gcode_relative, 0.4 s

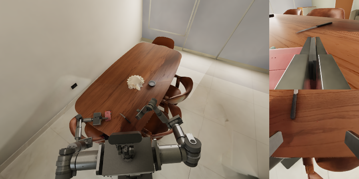R 430 -97 179, 26 29 -92, 74 -67 0, 79. L 477 280 42, 8 -99 -12, -100 -8 -4, 0. Camera -106 -49 1295, 62 -2 -78, -6 -100 -3

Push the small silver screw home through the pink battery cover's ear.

T1 G91 G1 X0.0 Y0.0 Z0.0 A0.0 B0.0 C0.0 S80.0
T2 G91 G1 X0.0 Y-0.5 Z-3.2 A-0.2 B0.0 C0.0 S0.0
